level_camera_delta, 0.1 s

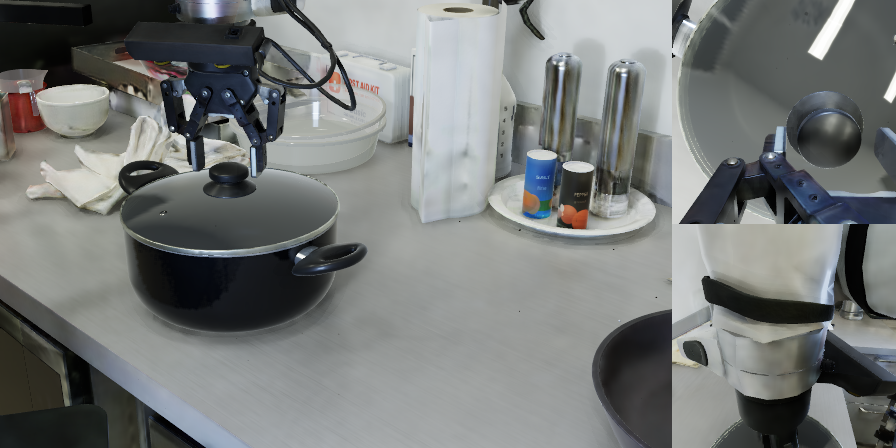R -121 346 935, 0 100 1, -96 0 27, 65. Camera 504, 0 41 91, 100 0 0

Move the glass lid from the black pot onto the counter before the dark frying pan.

R500502494499500499459
